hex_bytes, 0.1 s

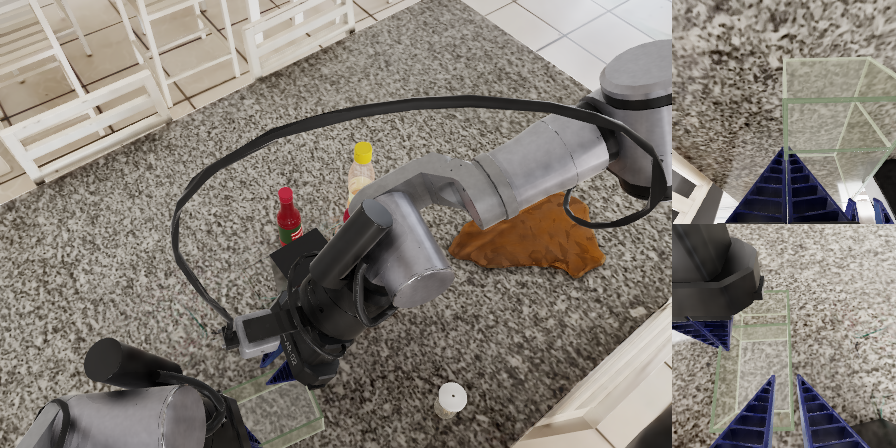R -89 675 208, -58 78 -26, -40 1 92, 24. L -102 706 119, 22 97 10, -41 0 91, 3. Camera 770, 0 84 55, 100 0 0

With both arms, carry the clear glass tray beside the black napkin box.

8108087E7800800800C4C800800800800800800FFF
